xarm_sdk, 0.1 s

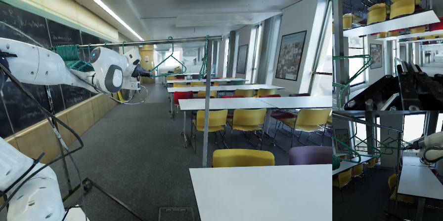R 601 147 658, 94 11 -32, -12 99 0, 8. Camera -21 -535 731, 70 65 -29, 67 -74 -3
arm.set_servo_cartesian([601.1, 147.3, 658.4, 179.7, 71.5, -173.6])
arm.set_gripper_position(79)

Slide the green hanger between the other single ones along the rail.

arm.set_servo_cartesian([599.1, 148.0, 661.7, 179.9, 71.3, -173.1])
arm.set_gripper_position(1)
